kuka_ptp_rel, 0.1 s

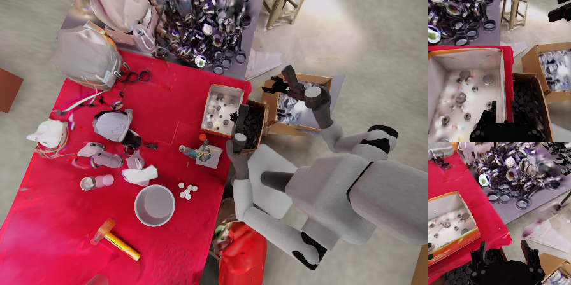R joints -8 12 16 -127 10 66 5, 455 -349 195, 80 -8 -59, -11 -99 -1, 70. L joints -38 9 53 -78 -18 43 -24, 489 -139 106, 32 -70 -64, -91 -42 -1, 28. Camera 425 195 1119, 8 -11 -99, -80 -60 0

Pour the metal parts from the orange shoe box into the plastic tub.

L: PTP_REL {A1 -0.06, A2 -0.31, A3 0.23, A4 0.93, A5 0.25, A6 -0.56, A7 -0.04}
L: GRIP(14.8)
